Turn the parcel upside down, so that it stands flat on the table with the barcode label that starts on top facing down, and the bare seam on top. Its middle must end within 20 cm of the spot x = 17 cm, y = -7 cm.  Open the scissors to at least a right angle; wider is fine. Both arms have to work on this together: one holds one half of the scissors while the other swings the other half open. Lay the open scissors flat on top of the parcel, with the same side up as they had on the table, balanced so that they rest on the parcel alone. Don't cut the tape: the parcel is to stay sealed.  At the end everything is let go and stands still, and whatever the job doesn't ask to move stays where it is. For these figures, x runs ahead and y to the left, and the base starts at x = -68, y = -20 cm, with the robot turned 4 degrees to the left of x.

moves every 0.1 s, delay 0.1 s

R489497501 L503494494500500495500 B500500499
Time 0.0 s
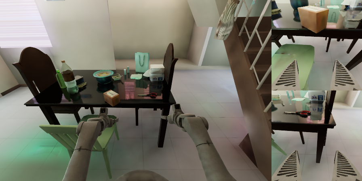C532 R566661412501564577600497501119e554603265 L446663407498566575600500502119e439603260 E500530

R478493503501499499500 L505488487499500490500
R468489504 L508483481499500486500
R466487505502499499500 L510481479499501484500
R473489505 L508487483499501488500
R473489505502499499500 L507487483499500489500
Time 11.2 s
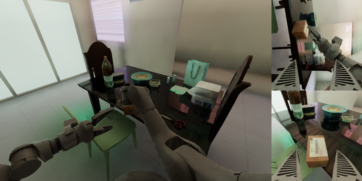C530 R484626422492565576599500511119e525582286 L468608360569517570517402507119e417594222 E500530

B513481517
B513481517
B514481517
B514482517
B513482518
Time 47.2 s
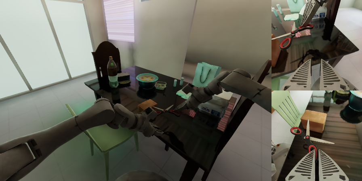C531 R566631394453582533558501582008e616571286 L536640357562570534548500412029e410572290 E500530

R479496524501497500493 L498500495
R472495529501496500493 L497501494
R480491523501497500493 L497501496e495495500
R480491523501497501493 L497501495e495494500
R477495526501496500493 L497498497
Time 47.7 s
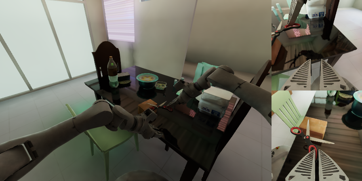C531 R556631403451582531555501584008e607570297 L535641354562571533548499412029e409572289 E500530

R472494530501495500493 L498498496
R480492522501497500493 L499499496
R482494520502497500493e485487518 L499500496
R482499519501497500493e483487518 L499500496
R483495522 L499499496
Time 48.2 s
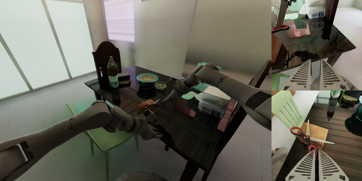C531 R546632412450582528550501587008e597566306 L534640353562571534548500412029e407571288 E500530

R485494519501498500493 L499499496
R489498513 L499500497
R492500510501498500493 L499500497
R494503507 L500499498
R496504505 L500499498
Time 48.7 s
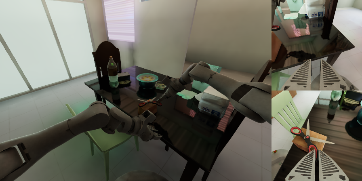C531 R540632419449581527548501588008e588563312 L533640351562571534548500412029e406571287 E500530

R497503505 Le496495501
R498503505501498499493 L500500499e496495501
R498502504e498494504 L499498501
R497501503e499494503
R500498507 L500500499
